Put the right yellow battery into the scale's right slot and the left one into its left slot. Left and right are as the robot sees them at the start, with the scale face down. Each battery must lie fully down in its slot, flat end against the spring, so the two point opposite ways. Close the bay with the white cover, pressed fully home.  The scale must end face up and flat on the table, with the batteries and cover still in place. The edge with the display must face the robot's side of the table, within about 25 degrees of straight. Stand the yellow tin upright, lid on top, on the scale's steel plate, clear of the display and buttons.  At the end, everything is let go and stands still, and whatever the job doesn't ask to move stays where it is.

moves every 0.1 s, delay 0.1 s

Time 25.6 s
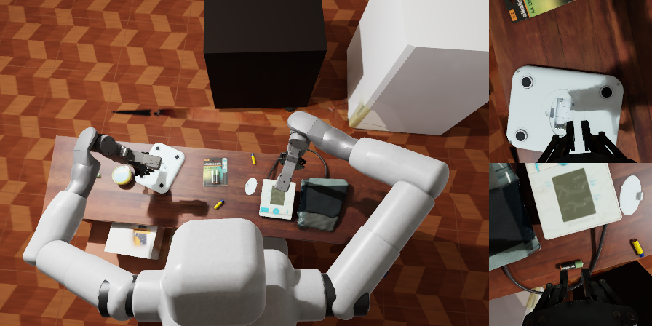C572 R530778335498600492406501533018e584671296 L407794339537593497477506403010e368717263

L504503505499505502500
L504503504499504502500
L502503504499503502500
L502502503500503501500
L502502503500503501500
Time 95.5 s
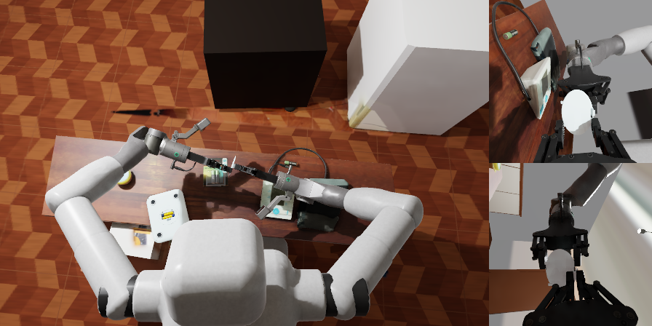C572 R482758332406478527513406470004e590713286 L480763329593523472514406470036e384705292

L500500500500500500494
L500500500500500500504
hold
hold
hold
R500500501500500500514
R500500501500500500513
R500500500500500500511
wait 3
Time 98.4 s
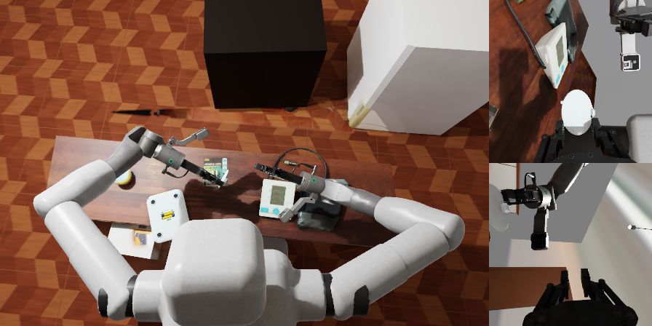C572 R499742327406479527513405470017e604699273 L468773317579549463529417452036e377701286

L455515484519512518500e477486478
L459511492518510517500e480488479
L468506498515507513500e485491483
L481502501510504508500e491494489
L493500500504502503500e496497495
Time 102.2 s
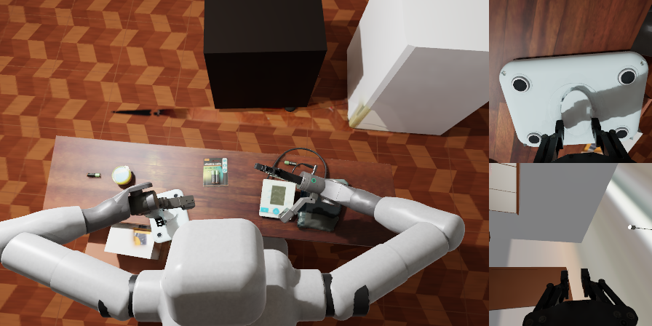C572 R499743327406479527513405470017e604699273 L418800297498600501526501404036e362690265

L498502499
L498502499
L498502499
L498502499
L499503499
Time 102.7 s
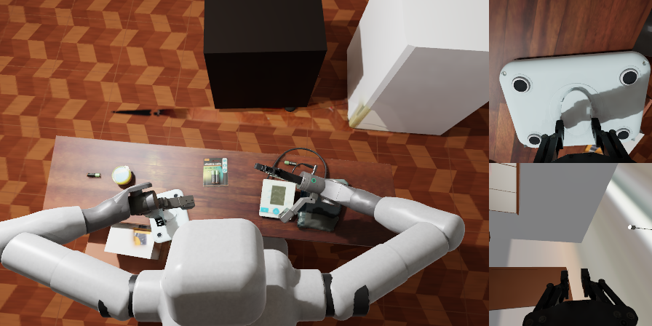C572 R499743327406479527513405470017e604699273 L417801297498600501526502404036e362690265

L499503499
L499502499
L499502499
L500500500
hold
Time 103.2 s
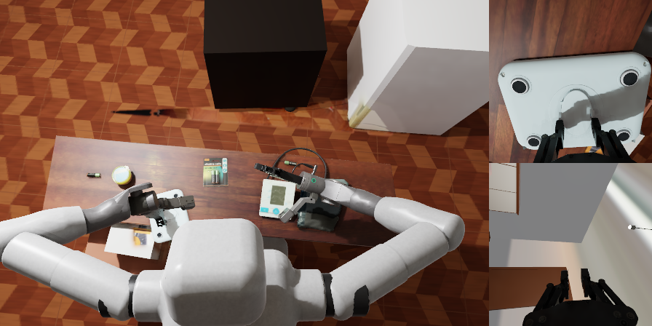C572 R499743327406479527513405470017e604699273 L418801297498600501527501404036e362690265

hold
hold
L500500500500500500514
L500500500500500500512
L500500499500500500508
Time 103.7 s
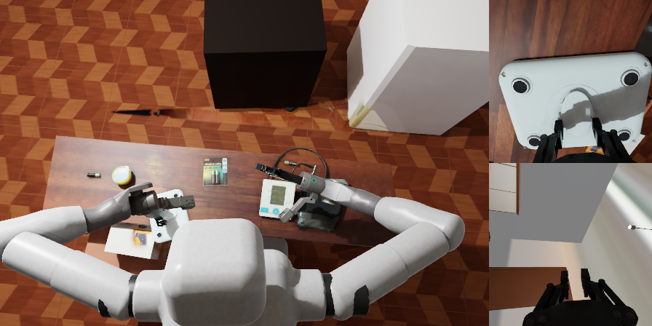C572 R499743327406479527513405470017e604699273 L417801297498600502527502404042e362690265

L500501497
L500501497
L500501497
L500499498
L500497498
L500496498
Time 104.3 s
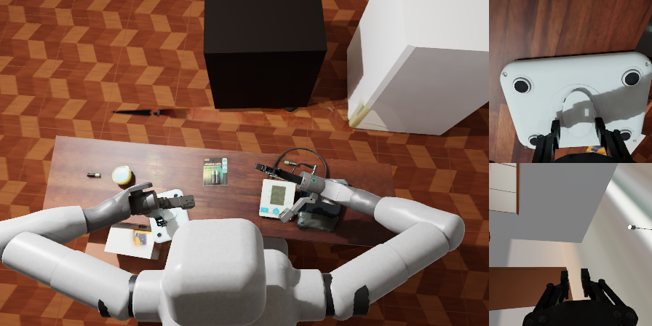C572 R499743327406479527513405470017e604699273 L418801296498600500526501404046e362690265

L500495502
L499495502
L501496503501500500460
L503498503500500499460
L504498503500500499466
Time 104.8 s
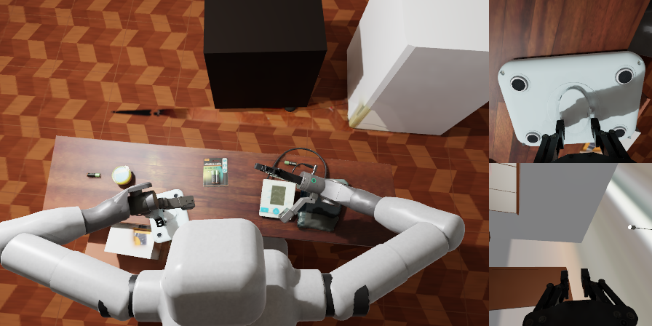C572 R499743327406479527513405470017e604699273 L418800296499600500526500404016e362690264

L504498504501500499485
L504498505
L503498504
L503499503
L503501502
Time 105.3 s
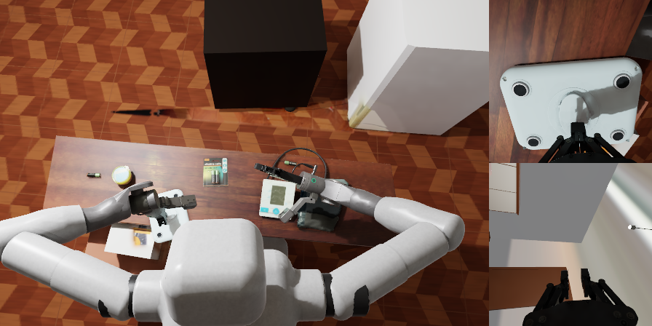C572 R499743327406479527513405470017e604699273 L420799296500600500527500404000e362690265

L504502502
L504502503
L502501504
L500502503
L499503503
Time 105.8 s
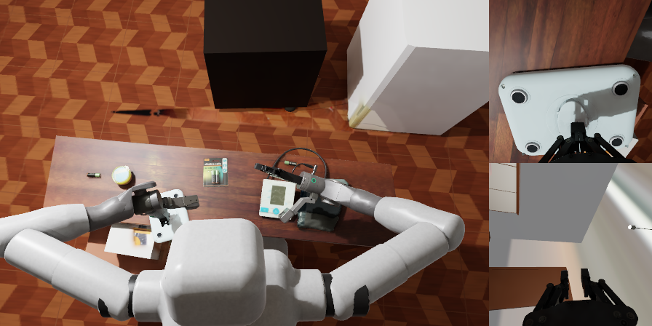C572 R499743327406479527513405470017e604699273 L422800296500600500526500404000e363691267

L499502503e502496505
L500502503e502496505
L498502504
L499502504
L499503503
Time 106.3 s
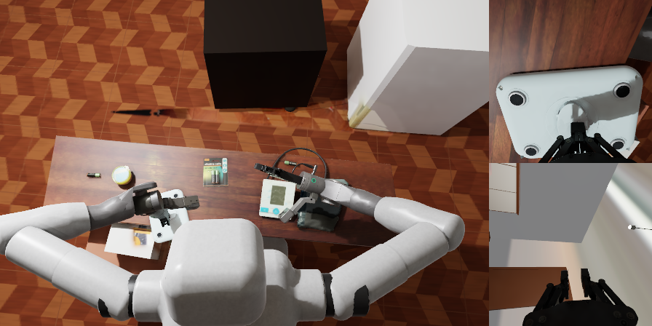C572 R499743327406479527513405470017e604699273 L422802296500600500526500404000e364690269

L499503503
L499503502
L499503503
L499503502
L499502502
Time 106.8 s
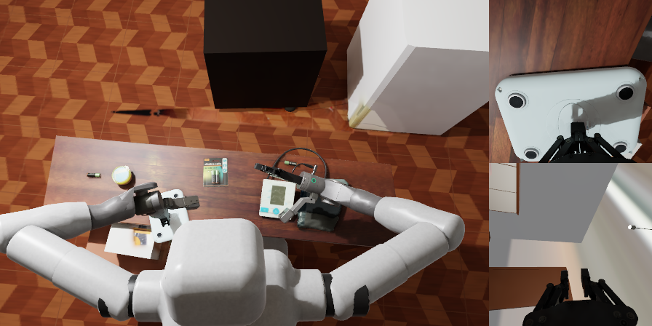C572 R499743327406479527513405470017e604699273 L422803297500600500526500404000e364691269

L500503502
L500504502
L500500500
hold
L500499500
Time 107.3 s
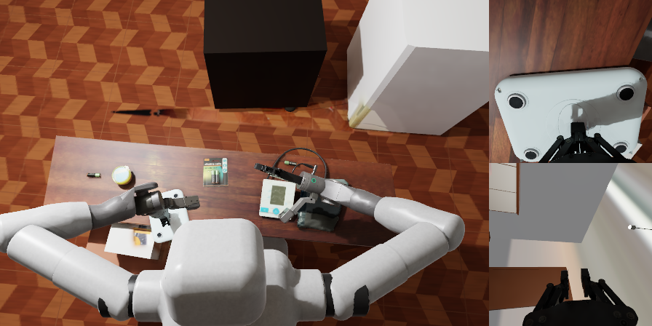C572 R499743327406479527513405470017e604699273 L422803297500600500527500404000e364691269

hold
L500496500
L500492501
L499488502
L499486503
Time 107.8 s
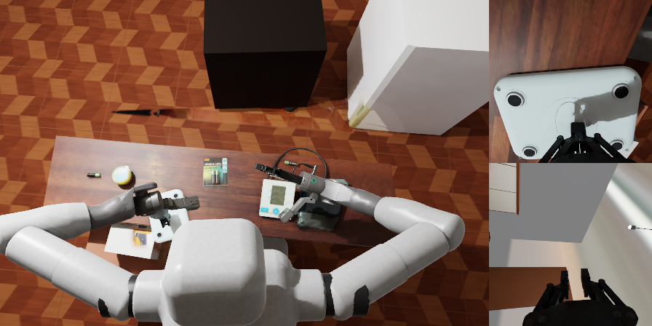C572 R499743327406479527513405470017e604699273 L422801296500600500526500404000e364690268

L499491503
L499496503
L499499502
L499499502
L499499502
L499499502
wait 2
L499500507504501497500
L498500513508502493500
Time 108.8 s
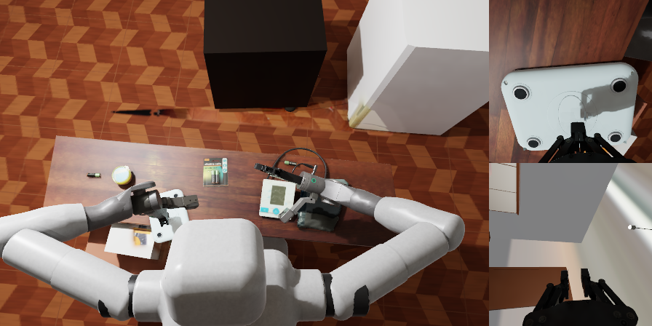C572 R499743327406479527513405470017e604699273 L421798297500600502526502403000e363689266

L497500513509502491500
L497500512510502491500
L498500510508502493500
L497500509508502493500
L497500513511502491500e493506466
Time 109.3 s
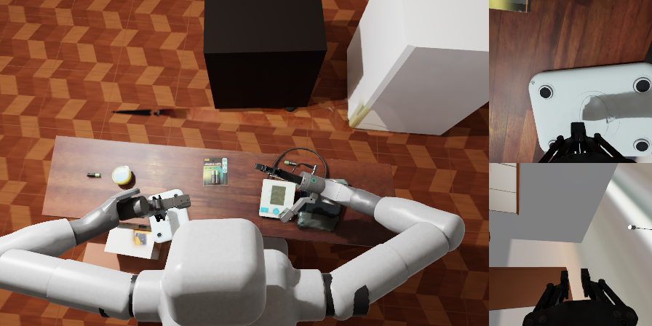C572 R499743327406479527513405470017e604699273 L420798305516597521521517404000e358689251

L496501508508501493500e495506472
L496502505508501492500
L498500508511503490500
L495501505514500493514
L496501501515499497506
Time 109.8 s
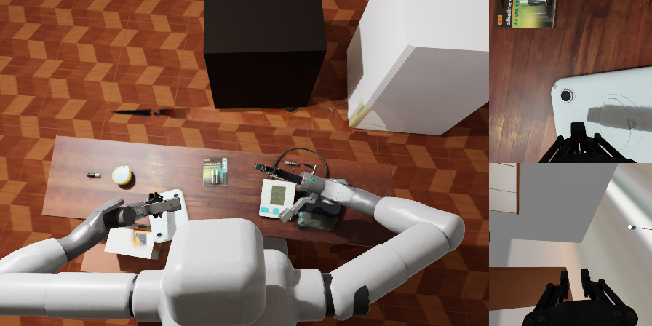C572 R499743327406479527513405470017e604699273 L419797311530586541522536409002e357690239

L500501493515499499505
L502499492516498500500
L503500487516498500500
L504500485516499500500
L505501482515499500505
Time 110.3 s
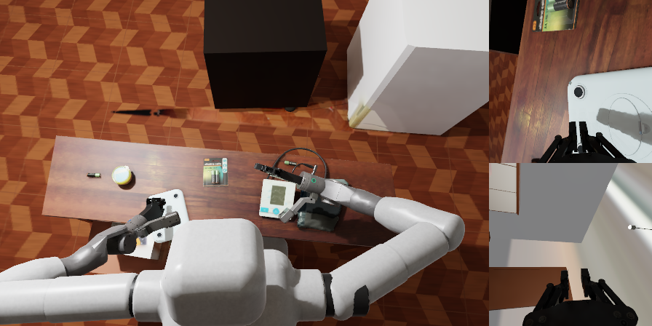C572 R499743327406479527513405470017e604699273 L419795310527571566523561425005e357690235

L505501482515499500505
L503503480513499501506
L504504479512499502500e504524517
L504505483508499502500e503522505
L502504484504497503508
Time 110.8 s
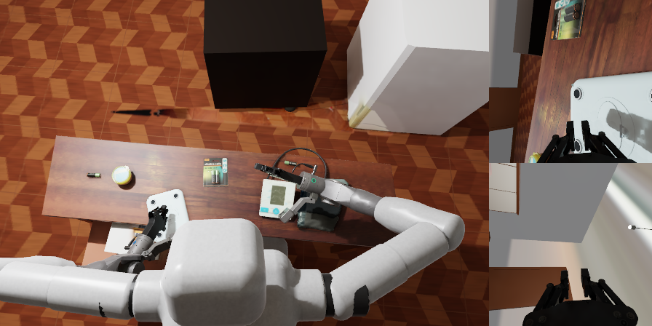C572 R499743327406479527513405470017e604699273 L421793303523550584523581446011e358697246

L503504482502496505507
L505501483502496505505
L507501484502496504500
L506501485501496504500
L507501485501497504507e504519494
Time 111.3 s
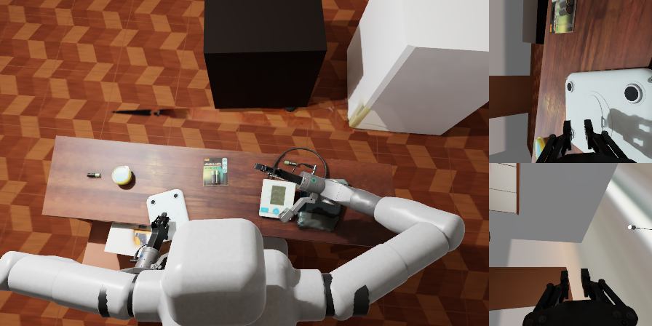C572 R499743327406479527513405470017e604699273 L422794295511548587519585451018e360707248

L506500484502497504507e504520489
L503501483502496504505
L504502483501496504500
L504502484502496505500
L502502486501496504500
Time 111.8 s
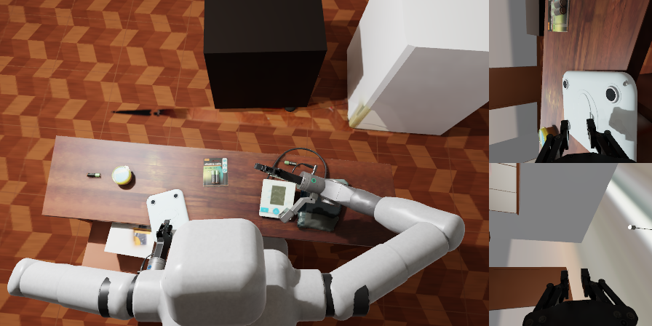C572 R499743327406479527513405470017e604699273 L425793289502544590514589456024e363716242

L500503485501496504507
L502501486502496504507
L501503484501495504505
L501502485501496504500
L500502486501496504500
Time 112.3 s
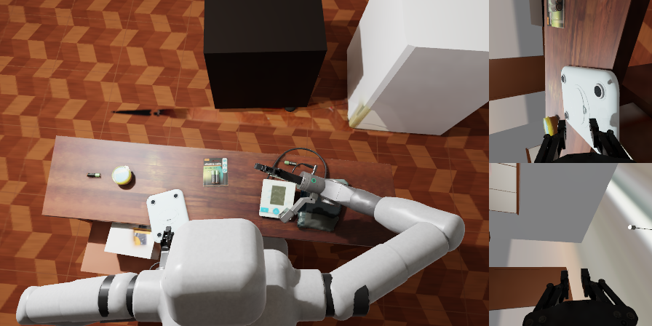C572 R499743327406479527513405470017e604699273 L427793282493541591510591460031e367723227

L500502487501496503500
L501502489501497503500
L500504492501497503509
L499506494501496502509
L499507495501495501506
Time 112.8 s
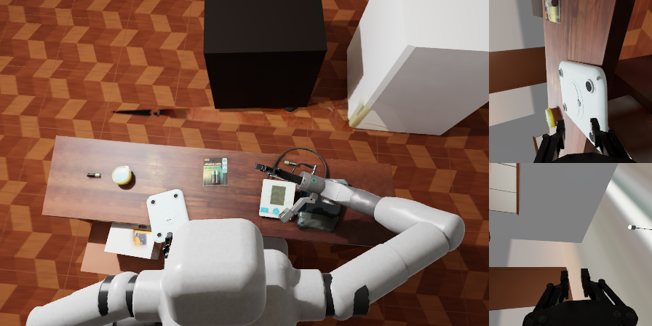C572 R499743327406479527513405470017e604699273 L428794278486539591508592462038e372726216

L500506495501496502500
L500506496501496502500
L499505496501497501500e511503480
L499504496501497501500e510501480
L497506495500496501500
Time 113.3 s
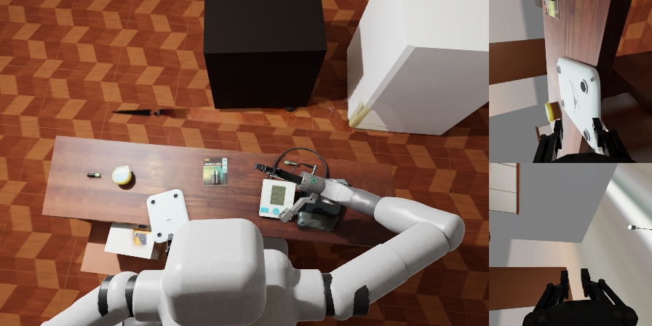C572 R499743327406479527513405470017e604699273 L428796277480536591508593465039e377729209

L499505497
L499505498500498501505
L499505499500498501505e510500483
L499505499500498501500e512499480
L496507497500496500500
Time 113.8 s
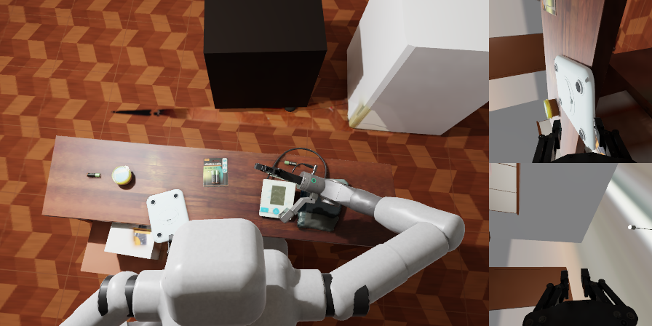C572 R499743327406479527513405470017e604699273 L428798276477535591508594466044e381730203

L498507498500497500500
L499506499500498500500
L499505500500498500500e512500485
L499503501e512498483
L496504497
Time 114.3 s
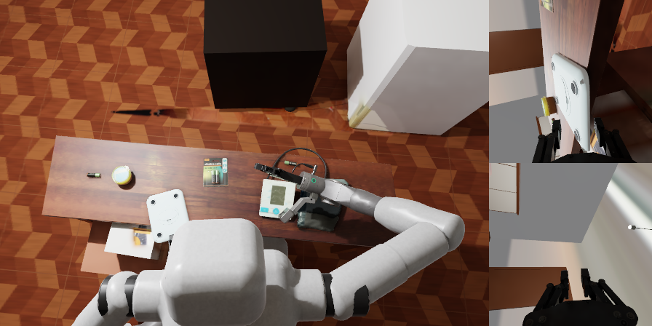C572 R499743327406479527513405470017e604699273 L428800277474534590510594467044e385731199

L497502498
L499501499
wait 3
L498503505
L497504510
L496504515e504504499
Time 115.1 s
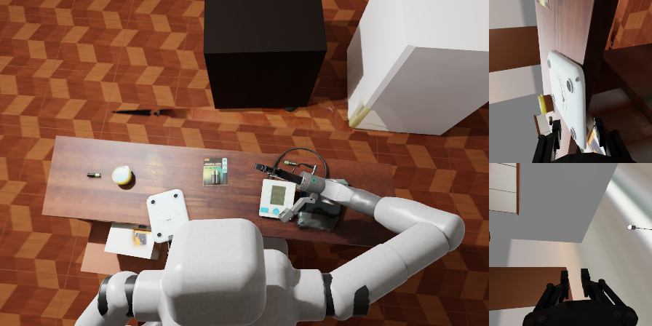C572 R499743327406479527513405470017e604699273 L428801277474535590510594466044e387730197

L496504515e505503498
L495504511
L496504511
L497504514
L496504515
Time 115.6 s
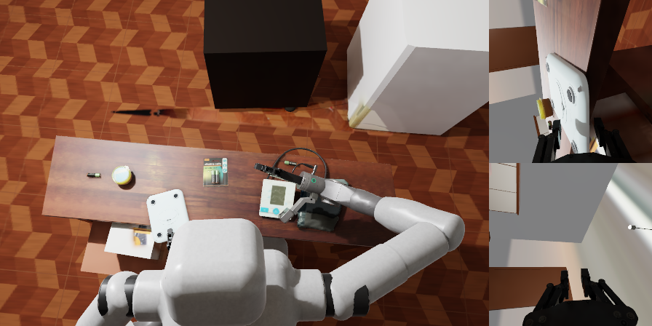C572 R499743327406479527513405470017e604699273 L426803284474535590510594466044e387732198

L496504515
L497502510e504503500
L498486506501500500488e498495496
L498472502500499500488
L499467506501500500472
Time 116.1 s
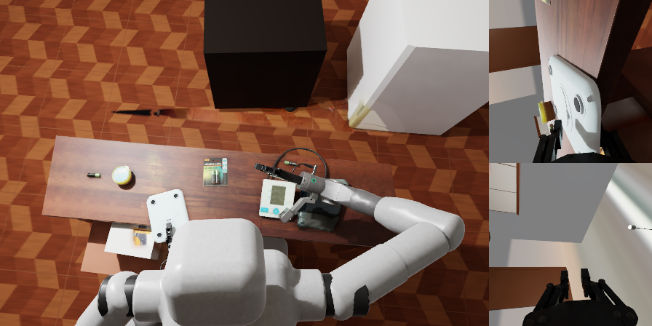C572 R499743327406479527513405470017e604699273 L424800288473535590510594466034e386732199

L499470509501500500478
L499482506501500500474
L500492503501500500485
L500497502501500500487
L500497502501500500487
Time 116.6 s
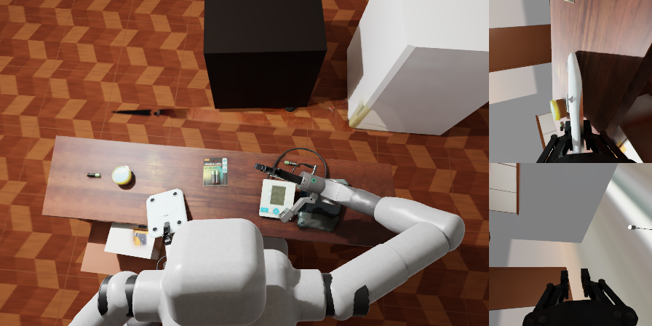C572 R499743327406479527513405470017e604699273 L424793289473535590510594466014e383728199

L500497502501500500487
L500491502
L500485502
L500479510504504501490
L501476518506508501490
L502475522508510501490e484488512
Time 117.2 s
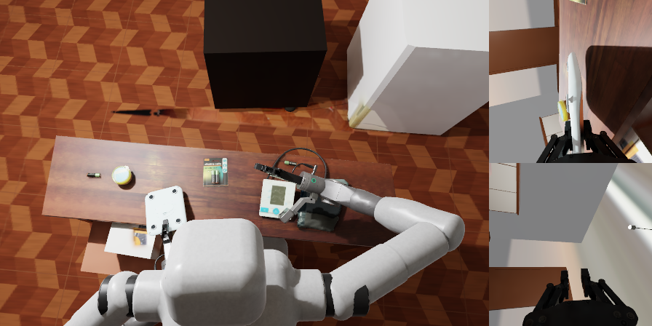C572 R499743327406479527513405470017e604699273 L424786293478531592507595469014e379726201

L502475523508510501490e485487510
L500481517506507501490
L500484514505506501490
L501490508503504500490
L500495505
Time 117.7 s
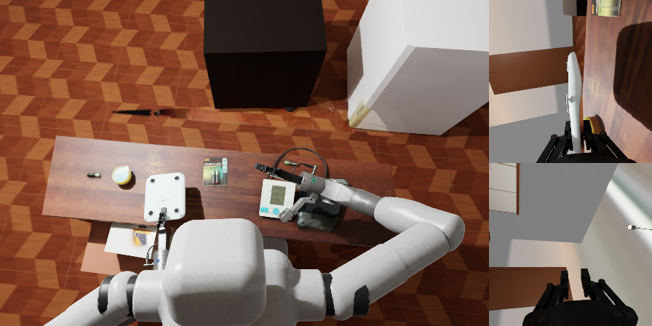C572 R499743327406479527513405470017e604699273 L424778300489523597502597478014e373721206

L500498502
L500498501
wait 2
L500499501502497487490
L500499501502494473490
L499500499502490459490
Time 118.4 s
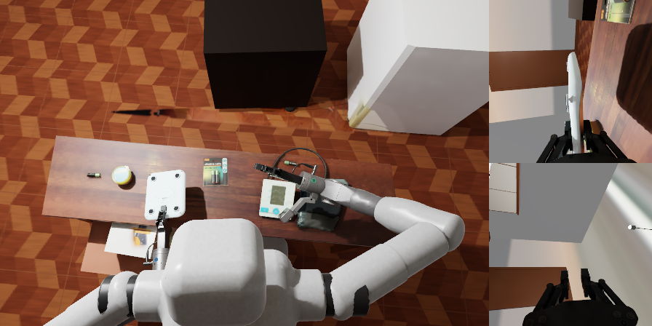C572 R499743327406479527513405470017e604699273 L424777301490522597522596481014e374720204

L499499499503488449490
L498498499504487446490
L498498500504488446490e500496497
L499499500504488446490e497496501
L500499500504489446490
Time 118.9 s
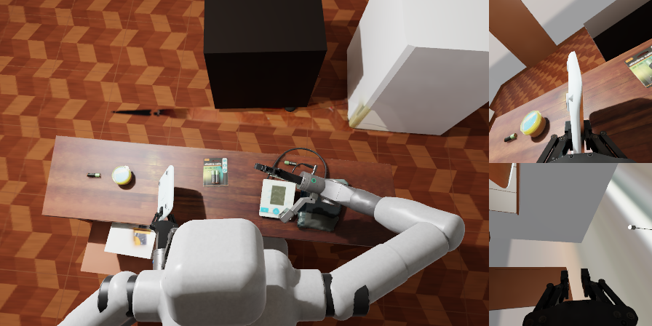C572 R499743327406479527513405470017e604699273 L424777301489522597594533503014e376719200

L500500500503489447490
L500500500504489447490
L501499500504489446490
L502499500504489446490e485502529
L503497500505490447490
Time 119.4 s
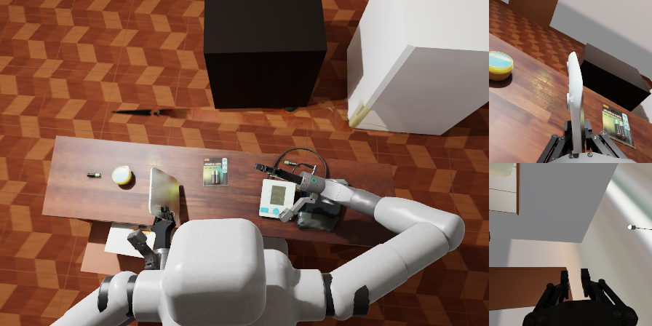C572 R499743327406479527513405470017e604699273 L423778301489523597575438523014e374718202

L503496501506489445490
L499495500506486438490
L494492501507481429490e529496450
L488488501507481441490e527496454
L481483502508481456490e521496465
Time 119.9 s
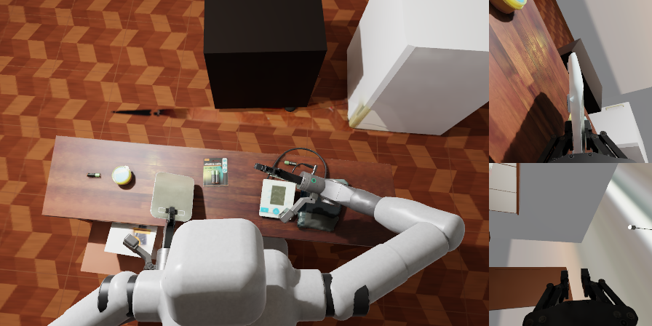C572 R499743327406479527513405470017e604699273 L429781301498527596530408526014e374718202

L479483502508485474490e513496479
L490491500504494493490
L499498500
hold
hold
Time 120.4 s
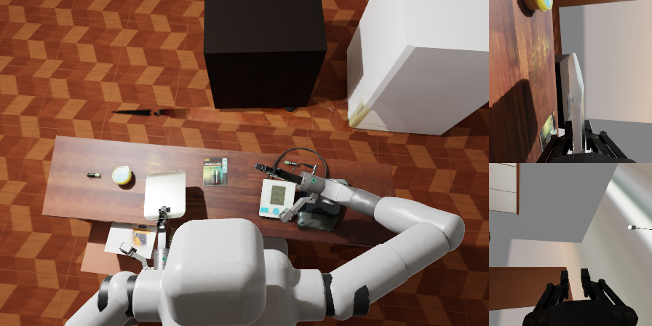C572 R499743327406479527513405470017e604699273 L424778301490521597498402521014e379717195

hold
hold
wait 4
L500506501499501500490
L500511503
L499514505499501501490
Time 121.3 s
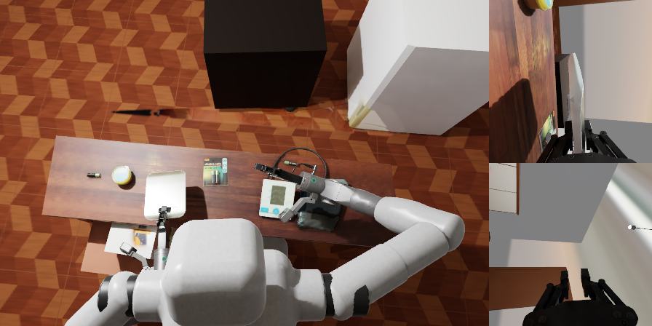C572 R499743327406479527513405470017e604699273 L424779302491521597498402521014e379718195

L500515506499501500490
L500515505498502500490
L500509503
L500509503e507505496
L501513504e509508495
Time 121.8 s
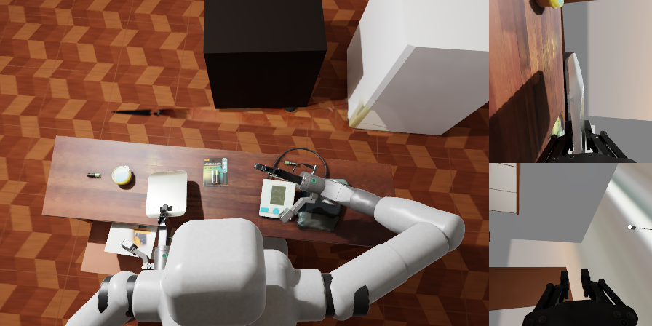C572 R499743327406479527513405470017e604699273 L424784304493523597498403523014e380721196

L498516505499501500490
L500515505
L500515505498501501490
L500509503
L501508503
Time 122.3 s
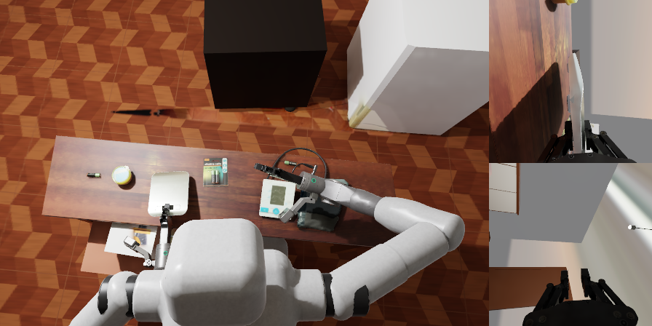C572 R499743327406479527513405470017e604699273 L423791306494525597499403525014e382725196

L501512504499502500490e506506499
L501512504
L498507501498500500514
L499504498497500500510
L500505494494500500511
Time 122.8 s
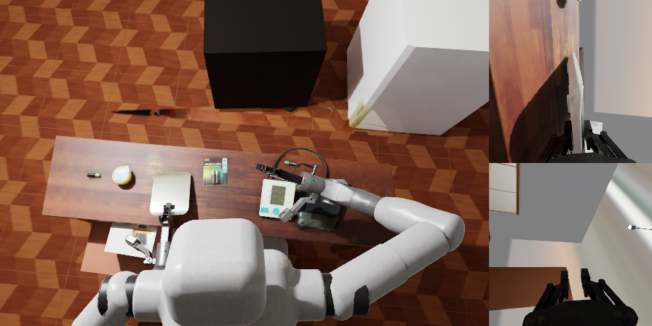C572 R499743327406479527513405470017e604699273 L423795307496527596499404527023e383726196

L499508489491500500500
L500508488490500500500
L500507489491500500500
L500506488491500500500
L500506485491500500500
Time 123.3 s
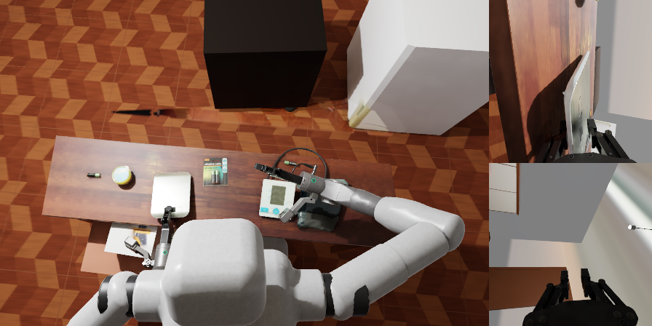C572 R499743327406479527513405470017e604699273 L424798302496542591498409542026e380722196

L500505486492500500500e498490495
L500505487493500500500e499491494
L500501486496500500500
L500499484
L499499487
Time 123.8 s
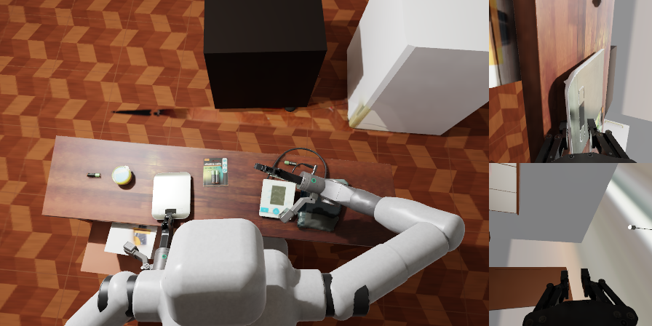C572 R499743327406479527513405470017e604699273 L424799295497549587497413549026e378717195

L499492493
L499484497
L500473498499500500540
L500467497499500500540e490475499
L501480497499500500535e495484498
